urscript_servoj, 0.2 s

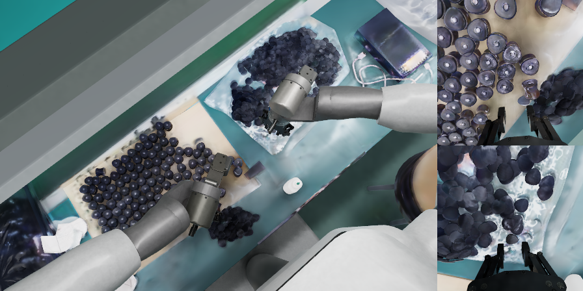R joints 21 50 -51 -102 144 -21 -77, 317 -245 23, 0 0 -100, -94 -33 0, 26. L joints -77 18 120 -102 -122 47 43, 261 38 31, 0 0 -100, -87 -49 0, 32. Camera 193 45 1054, 17 -14 -98, -64 -77 0
servoj([0.3704, 0.8646, -0.8982, -1.7870, 2.5172, -0.3722, -1.3477]) # right
rq_move(162) # right
servoj([-1.3503, 0.3197, 2.0964, -1.7749, -2.1249, 0.8171, 0.7563]) # left
rq_move(143) # left

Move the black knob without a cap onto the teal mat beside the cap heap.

servoj([0.3710, 0.8657, -0.8994, -1.7868, 2.5197, -0.3706, -1.3486]) # right
rq_move(164) # right
servoj([-1.3685, 0.2576, 2.0762, -1.7348, -2.2947, 0.8249, 0.8545]) # left
rq_move(141) # left
